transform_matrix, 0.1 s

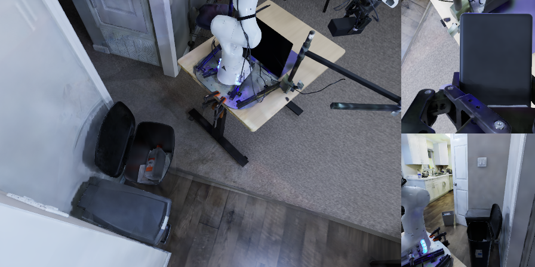R 345 404 402, -18 -29 -94, -84 55 -1, 76. Camera 639 -798 1280, -34 30 -89, 67 74 0
matrix: -0.516 -0.838 -0.181 0.345 -0.786 0.546 -0.291 0.404 0.342 -0.008 -0.940 0.402; gripper: 0.076

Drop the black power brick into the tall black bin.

matrix: -0.520 -0.834 -0.187 0.346 -0.783 0.552 -0.285 0.402 0.341 -0.002 -0.940 0.405; gripper: 0.036
